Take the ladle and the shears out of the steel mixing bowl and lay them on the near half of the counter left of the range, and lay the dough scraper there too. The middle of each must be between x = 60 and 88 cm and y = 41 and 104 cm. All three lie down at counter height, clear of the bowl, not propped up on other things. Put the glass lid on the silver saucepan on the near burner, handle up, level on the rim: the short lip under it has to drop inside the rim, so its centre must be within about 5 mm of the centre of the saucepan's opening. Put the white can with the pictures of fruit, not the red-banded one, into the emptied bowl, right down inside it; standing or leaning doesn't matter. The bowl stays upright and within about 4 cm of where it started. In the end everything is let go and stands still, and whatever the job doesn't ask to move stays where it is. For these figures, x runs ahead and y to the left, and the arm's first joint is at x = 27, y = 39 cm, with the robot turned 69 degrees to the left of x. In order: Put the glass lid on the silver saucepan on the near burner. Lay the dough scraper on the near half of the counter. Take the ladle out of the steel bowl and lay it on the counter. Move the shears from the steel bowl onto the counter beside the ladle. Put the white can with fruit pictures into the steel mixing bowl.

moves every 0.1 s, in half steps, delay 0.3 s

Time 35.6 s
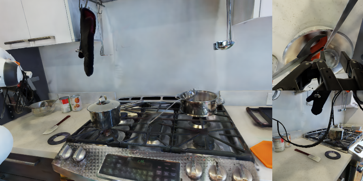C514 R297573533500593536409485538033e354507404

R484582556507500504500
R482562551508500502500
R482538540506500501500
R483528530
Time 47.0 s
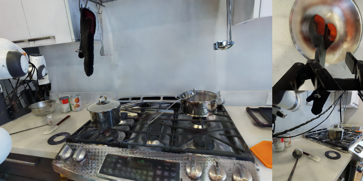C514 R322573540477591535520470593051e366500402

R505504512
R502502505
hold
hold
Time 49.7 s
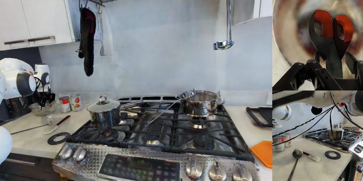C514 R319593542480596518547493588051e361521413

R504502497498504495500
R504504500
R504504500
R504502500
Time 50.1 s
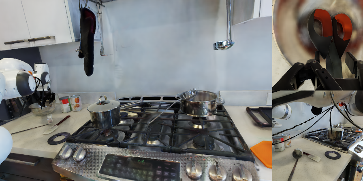C514 R319592541481597518548493587051e360522413

hold
hold
hold
hold
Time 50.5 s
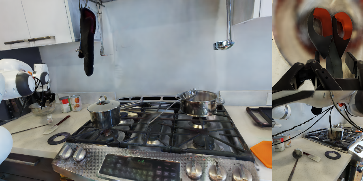C514 R320593542483597518549493587051e360522413

R500500500500500500460
R500500500500500500460
R500500500499500502460
R500500500499500502460
R500500500499500502460
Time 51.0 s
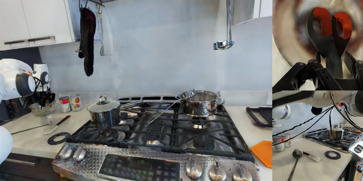C514 R320593542483597518549492587044e360522413

R500500500499500502460
hold
hold
hold
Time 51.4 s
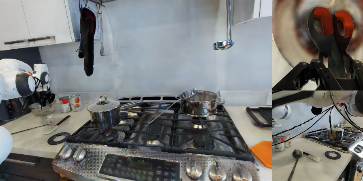C514 R320593542483597518549492587040e360522413

hold
R496480503506496505490
R496458505511494510490
R491416509522486519490
R488378505532478527490
R481358475530472535490
R475352441528468538490
R466418388506474534490
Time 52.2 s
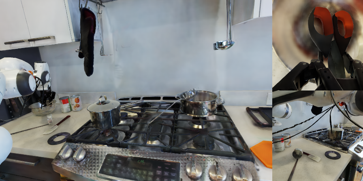C514 R319587545478595524548489587040e362519412

R461486347486480524490
R455540322480486514490
R454566313480488510490
R457562310491490509490
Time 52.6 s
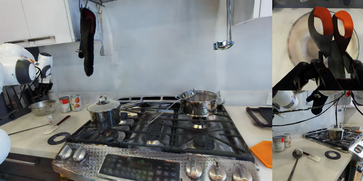C514 R315569542457585529540490591040e368505406

R466552310502492505490
R490564333510494507490
R515584356514494507490
R541596402515494505490
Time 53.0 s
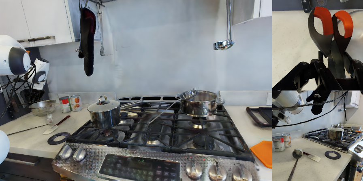C514 R305577520448584516534503594040e371494398

R558602441512496503490
R557586470510496503490
R544570488510498503490
R530552497508498502490
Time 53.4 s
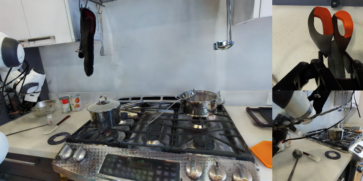C514 R301588503441579517530502595040e372487391

R520540496508498502490
R513528495507498499490
R512520497507500499490
R510512498507500499490
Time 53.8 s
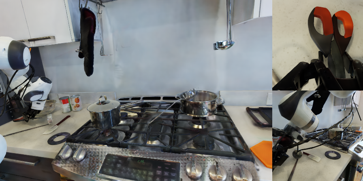C514 R307599502439577517528501596040e376489394

R510508498507500499490
R510506498507500499490
R510504498505502498490
R510504498505502498490
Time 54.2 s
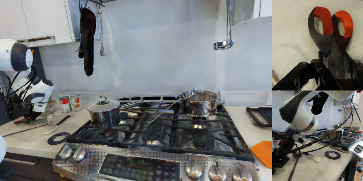C514 R308602502438577517528501596040e376491395

R508504497505502498490
R507506495
R506506492
R506504492
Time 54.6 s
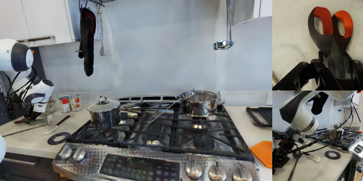C514 R308602502438576518528500596040e376491395

R504500493
R503498495
R502496496
R502494496
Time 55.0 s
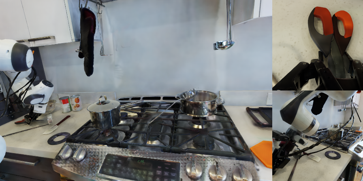C514 R309603502438576519528499596040e377491395

R502494496
R502494496
R501496498
hold
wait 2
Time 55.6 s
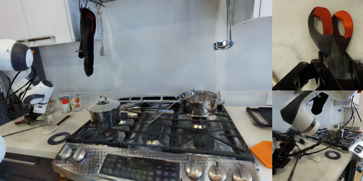C514 R309602502439576519528498596039e377490395

hold
R500500500500500500540
R500500500500500500540
R500500500500500500540
R500500500500500500540
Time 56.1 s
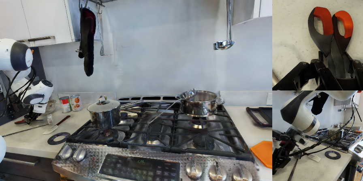C514 R309602502439577519528498596039e377490395

R497484505504498491532
R494468513509496482524
R493442523514492467516
R493422532518490453507
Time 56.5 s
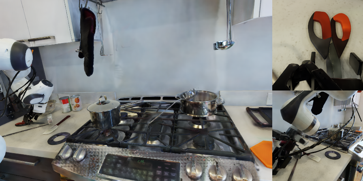C514 R309602502439577520528498596068e376490394

R526414533516486444500
R558414531511484436500
R605426522500484431500
R640436519494484426500
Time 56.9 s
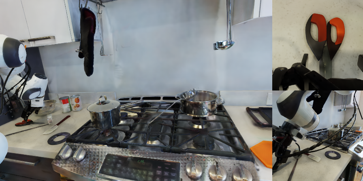C514 R309594504450584522521487597088e373486391

R652444530493484423500
R652448541494482421500
R635452561497482420500
R621456581499482420500
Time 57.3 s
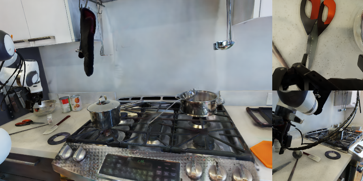C514 R324581507479595521504480598088e369482385

R603464613504480419500
R589472637507480421500
R574480650508480424500
R563484653508480428500
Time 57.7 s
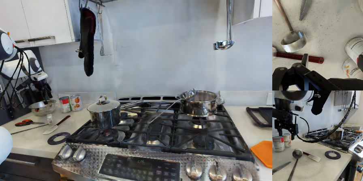C514 R346572512514597519485483597088e367484386

R550486640508480437500
R540486627508482444500
R528486603505484453500
R520484583504486460500
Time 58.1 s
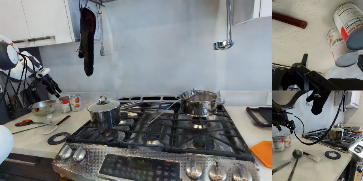C514 R359567529544586526471486595088e362494396

R507488559503490470500
R498492541502494479500
R493494528502496483500
R492494521501496485500
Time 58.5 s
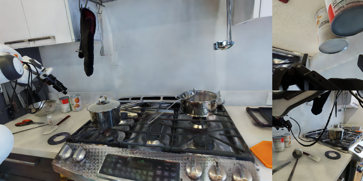C514 R365566541557576531463490592088e358505404

R494496517502496487500
R493498514500496487500
R494500513501496489500
R495498511501496494500
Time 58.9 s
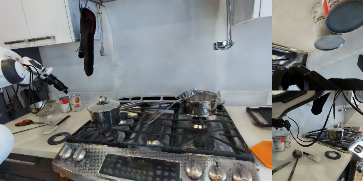C514 R365565543559574532462491592088e357509406

R496496507
R501492503
R504492502
R503496499
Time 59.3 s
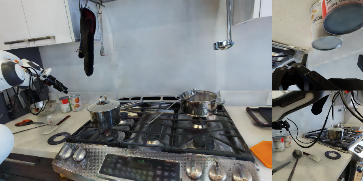C514 R364566545562571533460493591088e355512407

hold
R502504496
R502504496
R500504496
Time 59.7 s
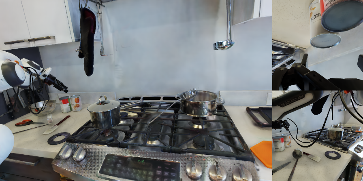C514 R364564546563570534460492591088e355513407

R500504496
R500504496
R500504496
R499502497
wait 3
R505514503496500503500
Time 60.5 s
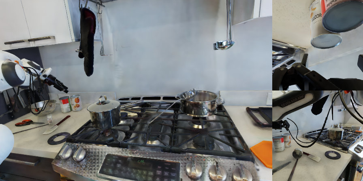C514 R365565545563570533460493591088e355513407

R515530505495500502500
R528548511490500502500
R534564517488500503500
R535572524488500503500
R532574529490500502500
R528572529495500502500
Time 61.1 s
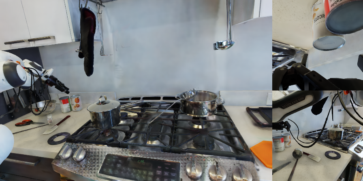C514 R368568545563572531460495592088e357514408

R524568529
R516558526
R512548526
R504532524
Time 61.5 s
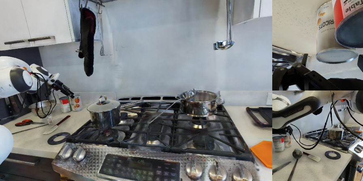C514 R374578547562573527461500592088e359520412

R498520523
R494510522
R490506520
R490506520
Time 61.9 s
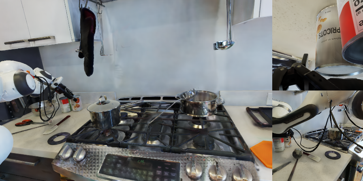C514 R377585548563573525461501592088e360524413

R491508518
R494506517
R497502516
R499496511
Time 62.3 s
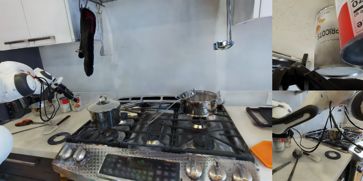C514 R377585548562574526461501592088e360525414

R498494508
R498494504
R499494502
R502496501
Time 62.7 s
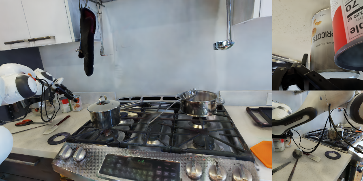C514 R376587550562574527460500592088e360528414

hold
hold
hold
hold
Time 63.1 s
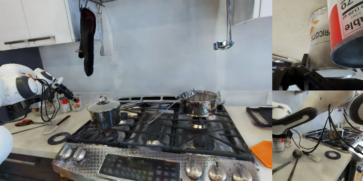C514 R376586550561574527460499592088e360528415

hold
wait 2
R498500499498500499460
R498500499498500499460
R499500497500500500460
